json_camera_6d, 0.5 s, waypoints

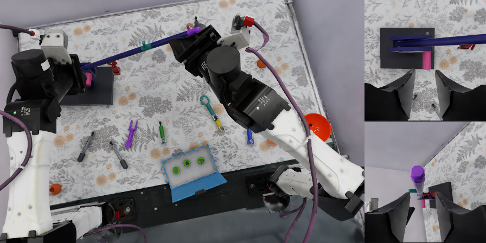R -4 -186 573, -40 -79 46, 54 20 82, 39. L -299 -130 672, -3 -60 80, 100 -3 1, 31. Camera 883, 0 -18 -98
{"right": {"position": [-0.004, -0.186, 0.573], "rotation": [0.740, -0.576, -0.347, 0.538, 0.198, 0.820], "gripper": 0.039}, "left": {"position": [-0.299, -0.130, 0.672], "rotation": [-0.017, -0.802, -0.597, 0.999, -0.030, 0.012], "gripper": 0.031}}

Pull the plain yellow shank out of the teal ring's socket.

{"right": {"position": [0.055, -0.101, 0.690], "rotation": [0.166, -0.930, -0.329, 0.874, -0.016, 0.485], "gripper": 0.040}, "left": {"position": [-0.296, -0.115, 0.671], "rotation": [-0.016, -0.824, -0.566, 1.000, -0.021, 0.002], "gripper": 0.031}}
